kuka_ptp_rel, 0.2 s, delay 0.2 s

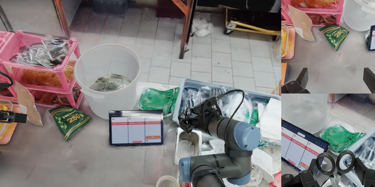R joints -75 -95 -126 -3 111 -20, 570 -194 239, 56 52 -64, 68 -73 1, 63. L joints -45 -54 -111 -85 71 39, 372 368 413, 46 -1 -89, 3 -100 2, 88. Camera 16 -93 1121, 58 8 -81, 14 -99 0

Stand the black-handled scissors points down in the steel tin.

R: PTP_REL {A1 0.03, A2 -7.12, A3 -2.59, A4 9.68, A5 -0.03, A6 0.00}
R: GRIP(45.1)
